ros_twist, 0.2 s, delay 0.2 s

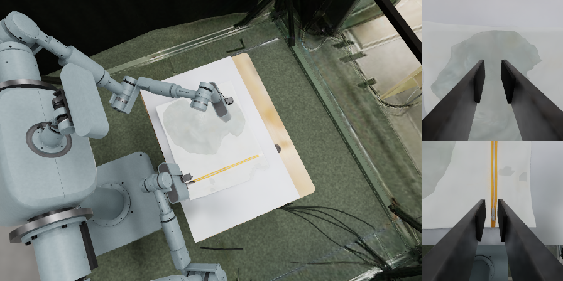R 312 -123 48, 42 0 -91, -1 -100 -1, 18. L 582 105 78, 29 -1 -96, -2 -100 0, 25. Camera 348 -292 1168, 10 26 -96, 92 -39 -1

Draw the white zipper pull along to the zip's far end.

right_twist: {linear: {x: 0.004, y: 0.001, z: 0.003}, angular: {x: 0.00, y: 0.00, z: 0.00}}
right_gripper: {position: 0.018}
left_twist: {linear: {x: 0.000, y: 0.007, z: -0.004}, angular: {x: 0.01, y: 0.02, z: 0.02}}
left_gripper: {position: 0.024}
